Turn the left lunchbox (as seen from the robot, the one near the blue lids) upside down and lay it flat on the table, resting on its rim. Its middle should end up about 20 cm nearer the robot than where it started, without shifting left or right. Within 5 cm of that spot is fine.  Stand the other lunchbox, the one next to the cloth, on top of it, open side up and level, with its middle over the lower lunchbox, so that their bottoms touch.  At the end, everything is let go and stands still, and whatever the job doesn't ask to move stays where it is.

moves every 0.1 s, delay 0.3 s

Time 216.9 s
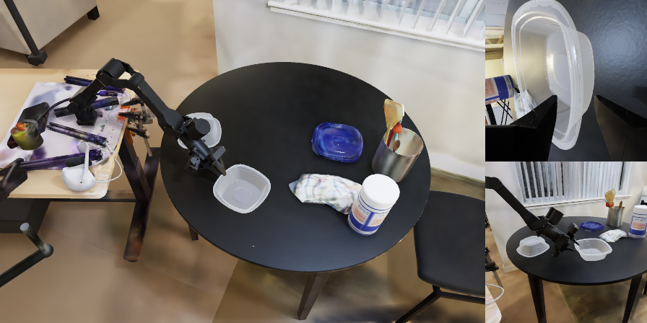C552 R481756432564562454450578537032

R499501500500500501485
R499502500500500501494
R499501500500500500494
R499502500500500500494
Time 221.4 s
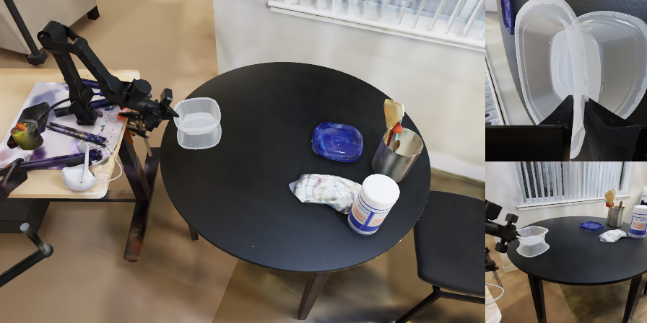C552 R436743493579559515442581488005

hold
R500500499500500500514
R500500500500500500513
R500500500499500500512
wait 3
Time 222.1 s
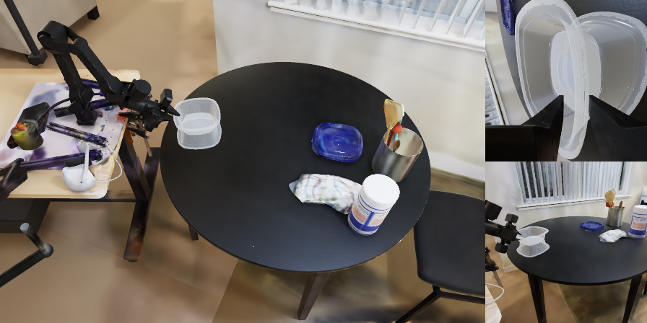C552 R436743493579559515442581489020

hold
R499500499500500500519
R498499500500500500519
R496497499500500500529
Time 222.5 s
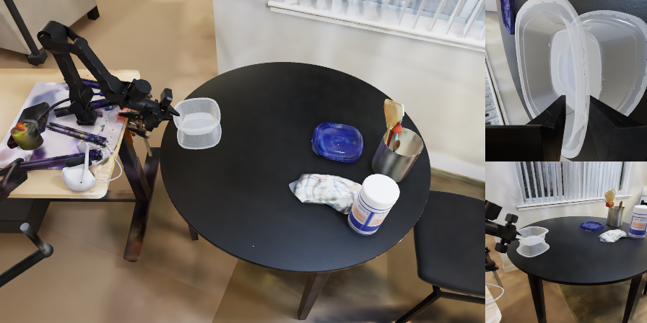C552 R436743494579559515442581488017

R495496499500500500518
R494497499500500500529
R494496500500500500516
R496492499500500500512
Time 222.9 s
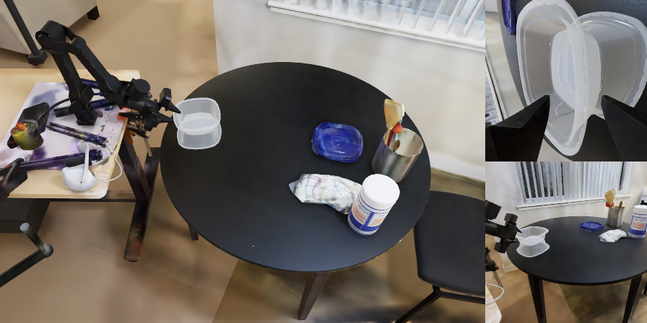C552 R434742493579559515442581488060

R498488500
R498476500500500500506
R497465499500500500506
R496460499500500500505
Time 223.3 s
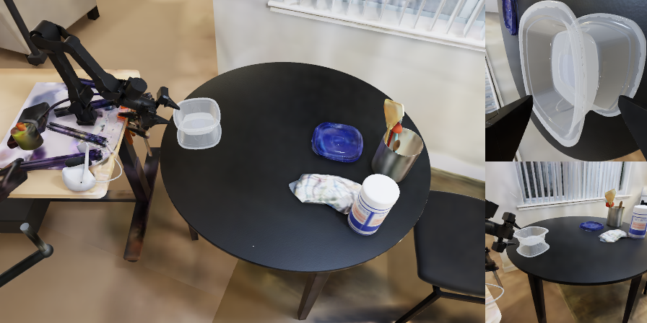C552 R433739493579559515442581488077

R495460499
R497470500
R498481500
R499491500
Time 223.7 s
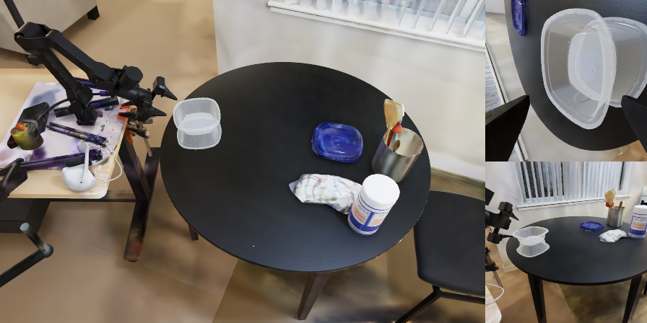C552 R431725492579559515442581488083

R500496500
hold
hold
hold
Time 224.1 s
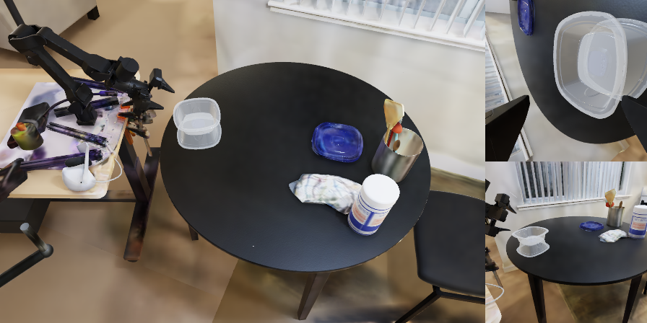C552 R430720492579559515442581488083

hold
hold
hold
hold
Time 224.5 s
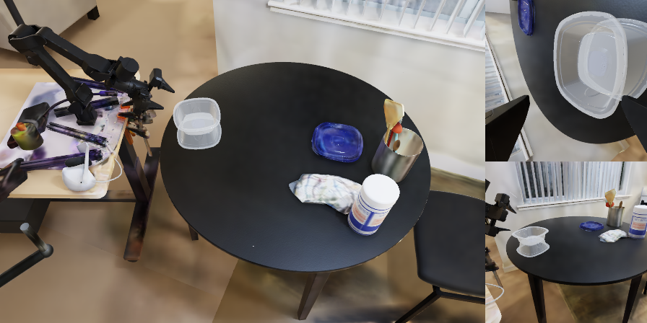C552 R430720492579559515442581488083

hold
hold
hold
hold
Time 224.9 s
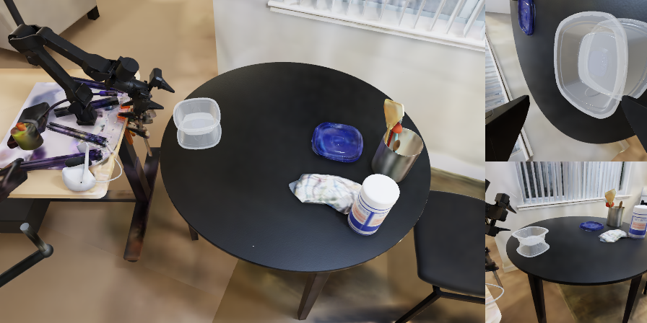C552 R431720492579559515442581488083

hold
hold
hold
hold
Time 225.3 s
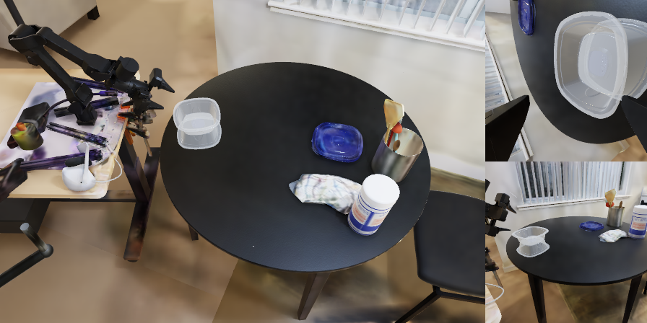C552 R431720492579559515442581488083

done
